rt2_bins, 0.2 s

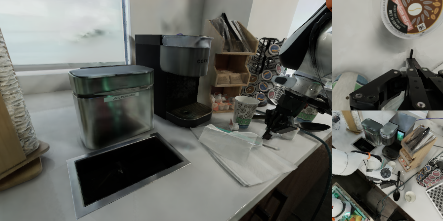R 457 -100 14, 18 26 -95, -83 56 0, 2. Camera 275 482 315, 74 -54 -41, -57 -82 4

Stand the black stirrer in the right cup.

0 126 125 135 128 128 128 254
